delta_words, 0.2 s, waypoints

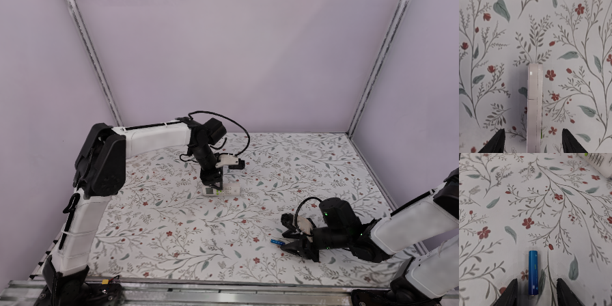R 158 638 333, -77 59 23, 29 2 96, 38. L -46 580 531, 33 94 2, 1 2 -100, 56. Camera 653, -1 65 76, 100 2 0

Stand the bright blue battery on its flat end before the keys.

R left 1 down 7 near 2 tipaway 1 tipleft 1 close 1 L left 31 up 50 away 7 tipaway 6 ccw 6 tipright 1 open 1
